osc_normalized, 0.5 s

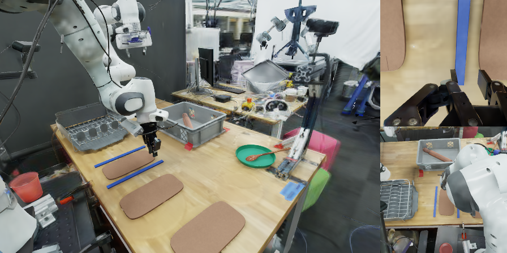R 485 182 72, 0 0 -100, -9 100 0, 34. Camera 219 -526 546, 51 75 -43, 81 -58 -5

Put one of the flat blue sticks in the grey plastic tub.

[-0.026, -0.023, -0.243, -0.001, -0.006, -0.016, 0.23]
